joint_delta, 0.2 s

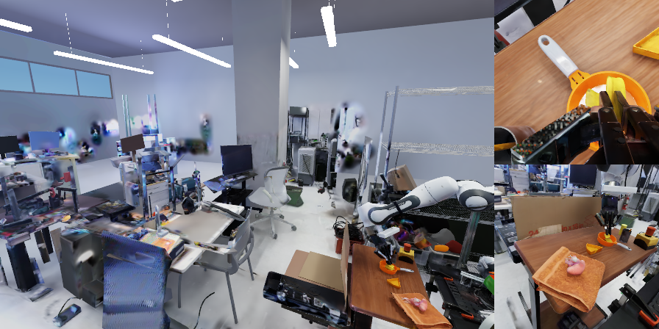R joints -2 50 -8 -81 16 98 19, 577 -26 56, -48 26 -83, 56 83 -6, 9. Camera 747 1379 888, 46 -86 -22, -88 -47 0

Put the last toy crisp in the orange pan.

R494535503541506492505491
